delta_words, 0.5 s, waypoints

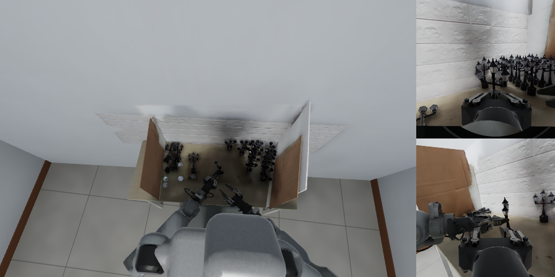R 94 1284 240, -68 21 70, 73 17 66, 48. L 71 1315 351, 56 16 81, 82 0 -57, 6. Camera 1394, 0 92 40, 100 0 0

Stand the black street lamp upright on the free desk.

R away 1 tipaway 0 open 2 L right 2 down 14 away 2 tipaway 0 close 6
